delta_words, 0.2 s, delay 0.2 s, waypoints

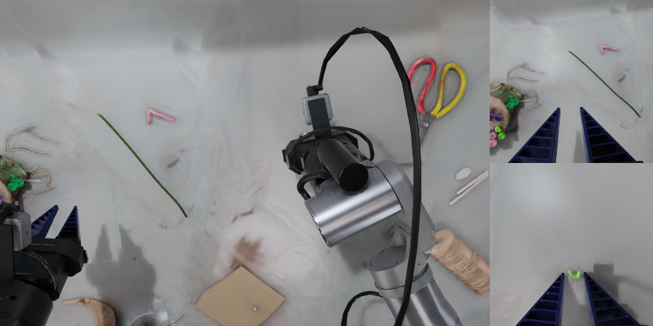R 142 750 -29, -7 95 31, 97 0 22, 29. L -270 621 -141, 4 82 57, 100 0 -7, 29. Camera 762, 2 99 -11, 100 -2 0

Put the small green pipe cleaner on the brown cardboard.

R right 2 up 1 away 1 tipaway 0 close 29 L right 1 up 1 away 1 tipaway 0 open 1
